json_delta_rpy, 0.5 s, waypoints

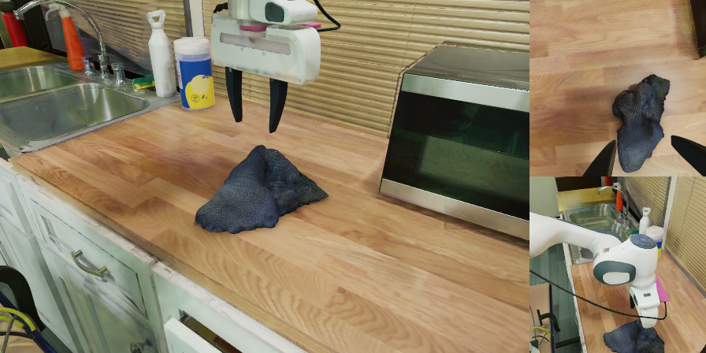R 491 -97 161, -1 1 -100, -9 -100 0, 69. Camera 33 -436 387, 71 49 -51, 57 -82 1

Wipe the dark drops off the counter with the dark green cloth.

{"done": true}
